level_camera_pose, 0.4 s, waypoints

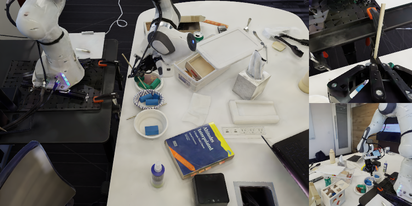R -89 888 835, -67 70 24, 35 1 93, 5. Camera 1076, 0 81 59, 100 0 0
R478722459433570524535501593005

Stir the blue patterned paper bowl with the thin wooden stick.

R477723456428564528536501593000
